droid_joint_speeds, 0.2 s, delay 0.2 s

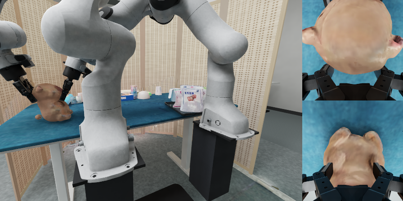R joints 54 40 6 -94 25 150 75, 367 419 110, -6 41 -91, -99 -14 0, 70. L joints 32 9 15 -134 -26 124 102, 350 526 115, 6 -41 -91, -99 -14 0, 70. Camera -437 277 251, 89 -39 -22, -40 -92 1

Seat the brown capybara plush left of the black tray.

[-0.05, -0.26, 0.00, -0.20, 0.01, -0.08, -0.02, 0.17, -0.05, -0.28, -0.02, -0.09, 0.09, -0.12, -0.18, 0.18]
